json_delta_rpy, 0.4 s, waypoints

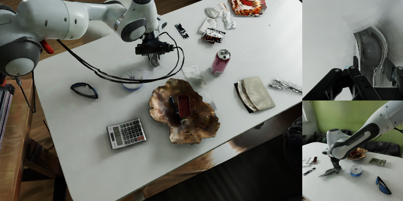R 719 369 17, 14 -1 -99, -99 9 -14, 44. Camera 648 -308 897, 4 45 -89, 100 -8 0

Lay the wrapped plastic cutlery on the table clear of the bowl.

{"arm": {"position": {"x": 3.2, "y": 2.3, "z": 3.1}, "rotation": {"roll": -1.0, "pitch": -0.7, "yaw": -1.1}, "grip": 0.04}}
